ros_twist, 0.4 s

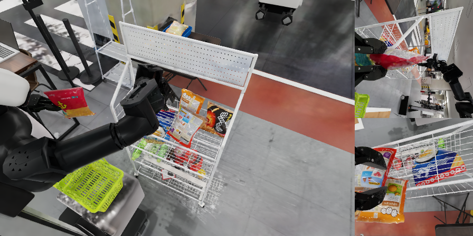R 594 -285 226, 33 -6 -94, 94 -11 34, 43. L 303 191 272, 53 -83 -18, -84 -53 -3, 16. Camera -28 -662 1043, 54 29 -79, 47 -88 0

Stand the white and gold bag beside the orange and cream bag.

right_twist: {linear: {x: 0.013, y: -0.104, z: -0.015}, angular: {x: 0.04, y: 0.22, z: 0.09}}
right_gripper: {position: 0.084}
left_twist: {linear: {x: 0.000, y: 0.000, z: 0.000}, angular: {x: 0.00, y: 0.00, z: 0.00}}
left_gripper: {position: 0.000}
